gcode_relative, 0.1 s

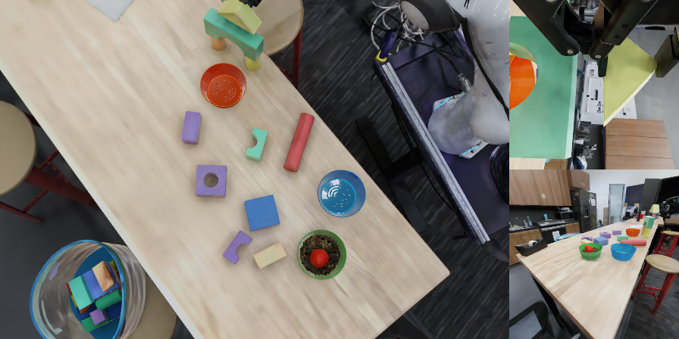R 412 -463 207, 86 52 1, -2 2 100, 49. Camera 668 71 1243, -9 -17 -98, -88 47 0

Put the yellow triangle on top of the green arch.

G91 G1 X0.0 Y0.0 Z0.0 A0.0 B0.0 C0.0 S9.5
